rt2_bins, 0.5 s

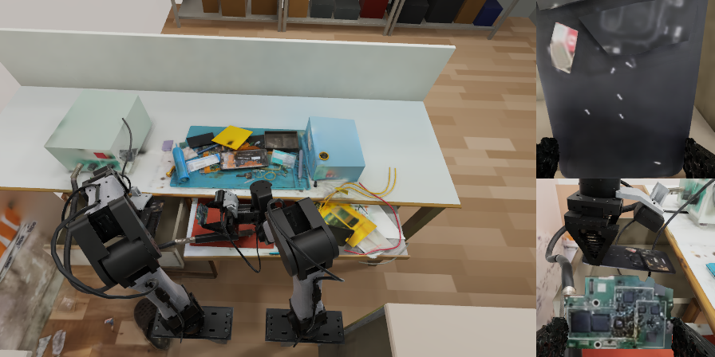R 271 135 99, 0 98 -18, 100 -1 -2, 66. L 229 340 47, -10 0 -100, -4 -100 1, 77. Camera -85 -36 874, 54 0 -84, 3 -100 2

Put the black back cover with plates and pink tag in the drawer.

0 128 128 128 128 128 128 121 140 119 80 118 102 129 91
